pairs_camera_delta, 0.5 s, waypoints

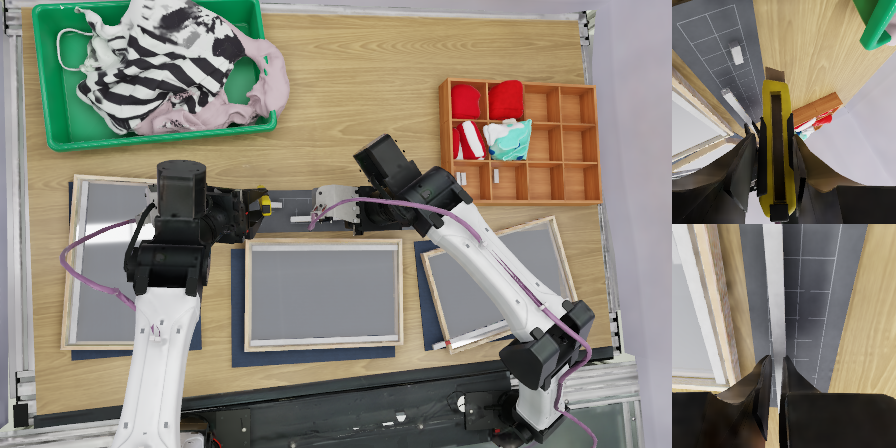R 68 -17 855, -40 12 91, -7 -99 10, 9. L -127 -38 739, 20 -36 91, 1 -93 -37, 28. Camera 864, 18 -7 -98

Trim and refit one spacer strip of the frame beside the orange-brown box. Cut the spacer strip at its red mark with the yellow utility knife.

R: position x=+147 y=+24 z=-32 rotation rx=+2.7 ry=-4.9 rz=-5.8 grip=-9 | L: position x=+20 y=-4 z=+6 rotation rx=+14.9 ry=-24.7 rz=+26.1 grip=-28
